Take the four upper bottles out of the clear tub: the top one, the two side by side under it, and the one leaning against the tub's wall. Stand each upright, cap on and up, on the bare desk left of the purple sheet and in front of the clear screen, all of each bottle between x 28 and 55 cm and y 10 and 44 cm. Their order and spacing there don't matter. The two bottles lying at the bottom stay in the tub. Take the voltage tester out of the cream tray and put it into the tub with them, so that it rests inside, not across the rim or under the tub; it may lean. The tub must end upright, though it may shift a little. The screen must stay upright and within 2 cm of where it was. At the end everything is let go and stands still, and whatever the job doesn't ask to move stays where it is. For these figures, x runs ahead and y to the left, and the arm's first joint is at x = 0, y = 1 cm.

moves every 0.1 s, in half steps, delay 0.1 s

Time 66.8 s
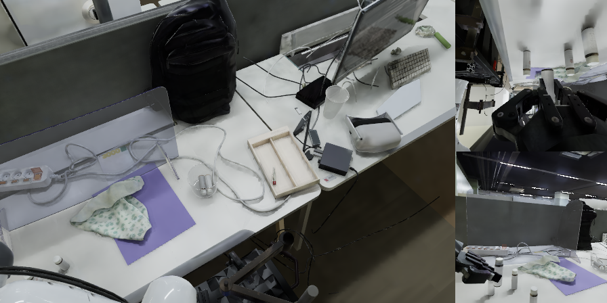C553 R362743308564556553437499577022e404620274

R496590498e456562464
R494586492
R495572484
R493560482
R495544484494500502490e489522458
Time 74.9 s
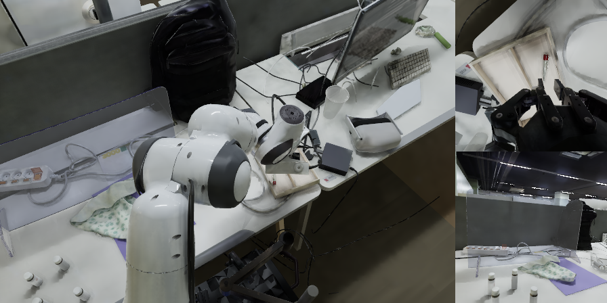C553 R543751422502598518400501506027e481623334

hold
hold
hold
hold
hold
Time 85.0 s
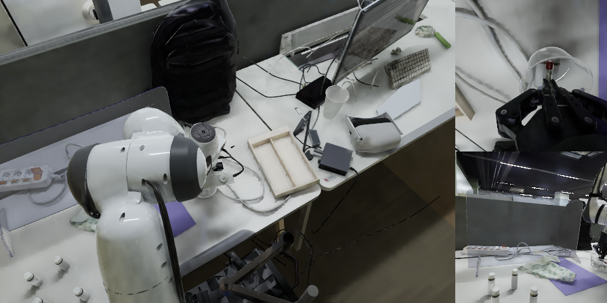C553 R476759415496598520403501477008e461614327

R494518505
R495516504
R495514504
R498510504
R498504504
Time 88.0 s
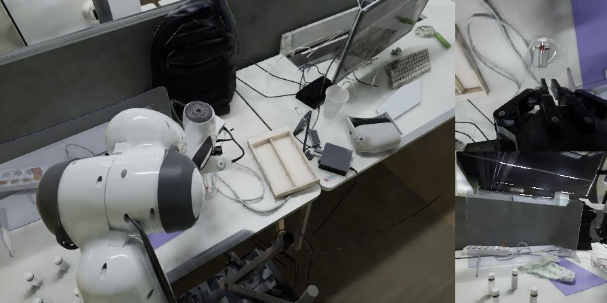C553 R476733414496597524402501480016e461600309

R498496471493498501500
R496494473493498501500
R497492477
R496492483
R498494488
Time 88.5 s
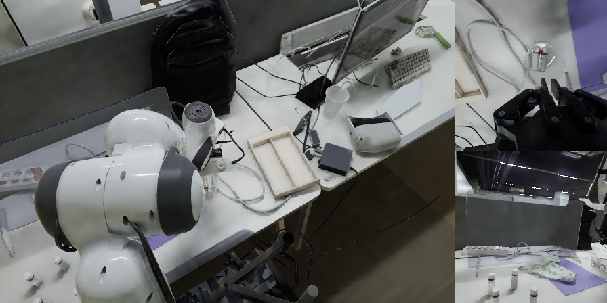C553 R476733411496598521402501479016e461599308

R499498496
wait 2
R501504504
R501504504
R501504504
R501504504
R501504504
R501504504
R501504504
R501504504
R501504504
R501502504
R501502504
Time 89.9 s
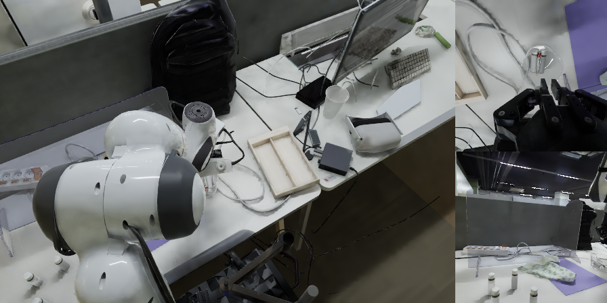C553 R475733409496598520402500479016e462598306

R501500504
R501498504
R501498504
R501500504
hold
hold
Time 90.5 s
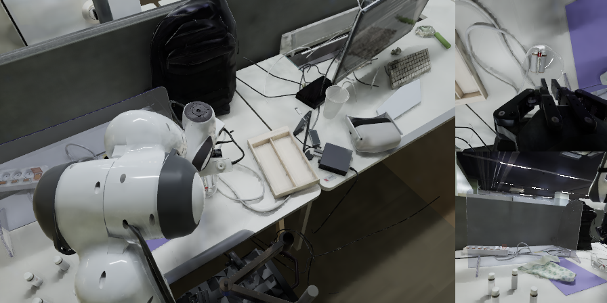C553 R475733410496598520402500479016e462599306

hold
hold
hold
hold
hold
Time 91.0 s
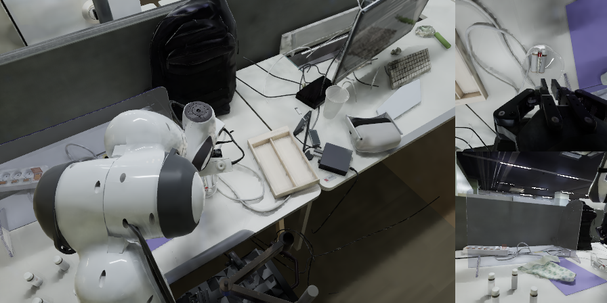C553 R475733410496598520402500479016e462599307

hold
hold
hold
hold
hold
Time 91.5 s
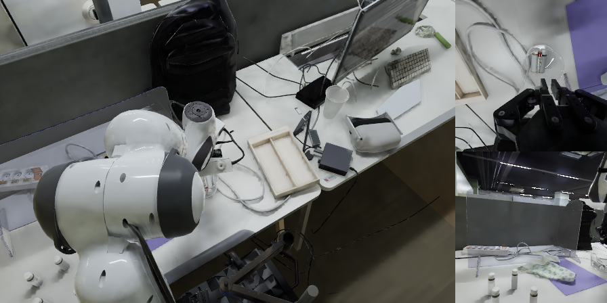C553 R475733410496598520402500479016e462599307

hold
hold
hold
hold
hold
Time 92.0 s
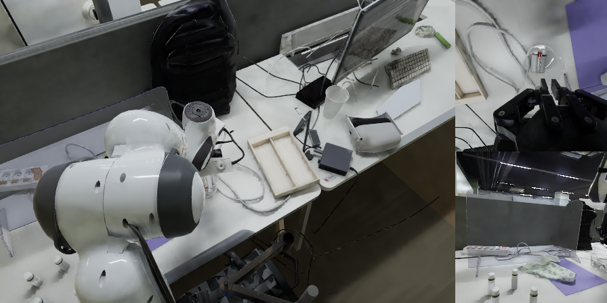C553 R475733410496598520402500479016e462599307

done
